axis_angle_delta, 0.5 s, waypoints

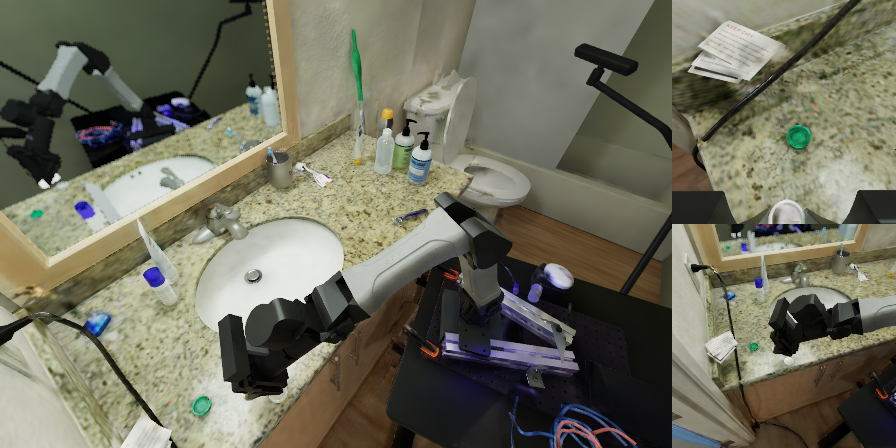R 426 336 58, 64 46 -61, 58 -81 0, 28. Camera 224 480 671, 20 -68 -70, -96 -28 0

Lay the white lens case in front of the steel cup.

position: 11.5 -24.6 -0.4; rotation: -0.01 -0.01 -1.00 27.7; gripper: 0.0
